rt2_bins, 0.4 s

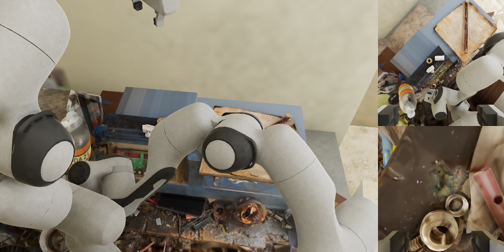R 221 349 59, 32 -3 -95, 83 49 26, 63. L 313 168 717, 0 0 -100, -73 -68 0, 78. Camera -385 -14 1090, 69 9 -72, 13 -99 0

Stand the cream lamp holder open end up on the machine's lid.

0 131 126 118 126 127 128 50 128 128 128 128 128 128 0
